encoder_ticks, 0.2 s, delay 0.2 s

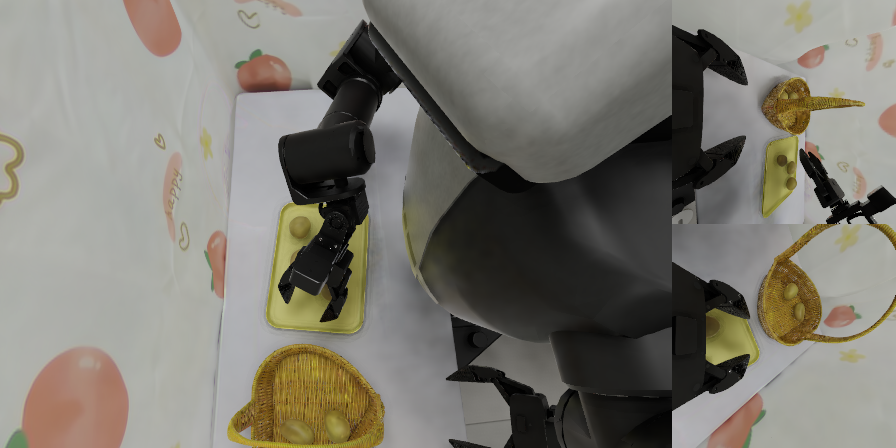R joints -16 -29 54 -136 -56 73 -34, 262 68 110, 37 51 -78, 84 -55 4, 69. L joints 96 19 2 -120 9 -35 5, 27 263 115, 80 -12 -58, -14 -99 1, 92. Camera 207 134 808, -3 -32 -95, -99 10 0
1864,1714,2661,495,1412,2883,1659,69,3143,2267,2076,686,2151,1652,2102,92

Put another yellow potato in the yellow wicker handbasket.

2034,1618,2499,424,1290,2877,1493,70,3143,2267,2076,686,2151,1652,2102,92
